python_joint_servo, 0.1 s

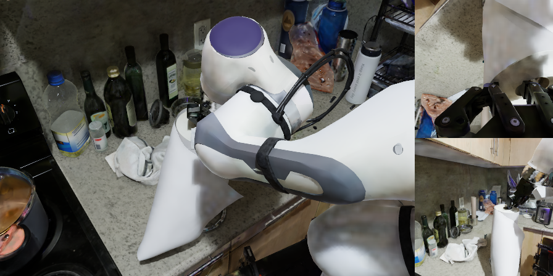R joints -3 -52 30 -167 6 141 42, 365 96 315, 44 -17 -88, 42 91 4, 33. Camera -165 379 846, 66 -32 -69, -44 -90 0
arm.servo_j([-0.047, -0.915, 0.521, -2.919, 0.103, 2.466, 0.731])
arm.gripper.move(0.033)

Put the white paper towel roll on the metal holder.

arm.servo_j([-0.061, -0.863, 0.570, -2.951, 0.106, 2.538, 0.780])
arm.gripper.move(0.000)
